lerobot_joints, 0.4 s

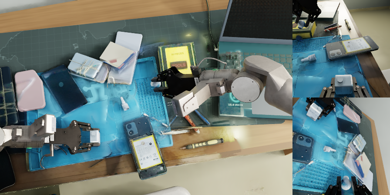R joints 93 65 -125 -98 23 -21 15, 458 -148 85, 37 75 -55, 79 6 61, 21. L joints -51 48 83 -78 -47 -18 -59, 368 53 29, -17 -92 -36, -98 18 0, 33. Camera 136 -36 969, 31 -8 -95, -25 -97 0
{"right_j1.pos": 93.2, "right_j2.pos": 65.3, "right_j3.pos": -124.9, "right_j4.pos": -97.6, "right_j5.pos": 23.1, "right_j6.pos": -20.7, "right_j7.pos": 15.1, "right_grip.pos": 30, "left_j1.pos": -51.3, "left_j2.pos": 48.1, "left_j3.pos": 82.7, "left_j4.pos": -77.7, "left_j5.pos": -46.9, "left_j6.pos": -17.6, "left_j7.pos": -59.1, "left_grip.pos": 47}

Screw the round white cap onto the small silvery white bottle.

{"right_j1.pos": 93.9, "right_j2.pos": 63.7, "right_j3.pos": -121.9, "right_j4.pos": -100.8, "right_j5.pos": 7.8, "right_j6.pos": -18.4, "right_j7.pos": 16.2, "right_grip.pos": 13, "left_j1.pos": -51.3, "left_j2.pos": 48.1, "left_j3.pos": 82.7, "left_j4.pos": -77.7, "left_j5.pos": -46.9, "left_j6.pos": -17.6, "left_j7.pos": -59.1, "left_grip.pos": 34}
